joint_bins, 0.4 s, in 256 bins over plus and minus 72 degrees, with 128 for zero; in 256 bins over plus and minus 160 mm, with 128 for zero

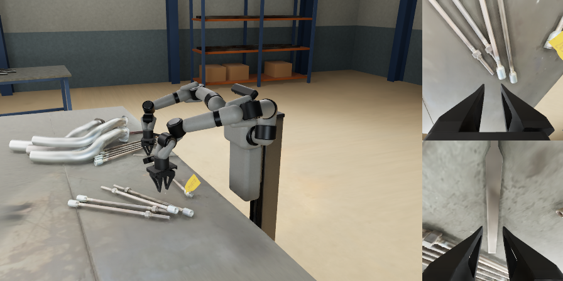R joints -47 92 -46 -93 -39 -65 -45, 370 -456 21, 1 0 -100, 49 87 1, 37. L joints -103 38 -91 -80 32 40 -70, 522 188 130, 0 -1 -100, -98 -21 0, 31. Torso joints 598. Base. Camera 947 1416 795, -43 -83 -34, -89 46 0

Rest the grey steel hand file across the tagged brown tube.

129 128 128 128 126 129 130 108 128 128 128 128 128 128 128 90 128 128 128 128
